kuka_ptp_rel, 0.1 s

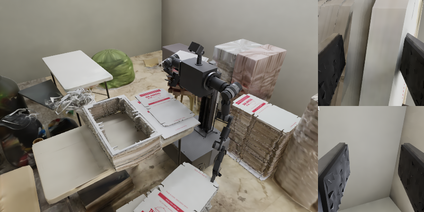R joints 72 -43 -18 94 -132 -132 -163, 59 -390 180, 91 -1 41, -41 7 91, 35. L joints -70 -97 73 -60 -19 -28 -76, 312 608 -268, 80 43 -42, 37 19 91, 38. Camera 1260 1238 1198, -46 -68 -56, -83 56 0

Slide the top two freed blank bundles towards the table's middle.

R: PTP_REL {A1 -4.76, A2 -3.37, A3 3.37, A4 -2.55, A5 0.12, A6 4.39, A7 2.01}
R: GRIP(33.7)
L: PTP_REL {A1 0.24, A2 -0.05, A3 -0.03, A4 -0.34, A5 0.05, A6 0.15, A7 -0.03}
L: GRIP(0.0)
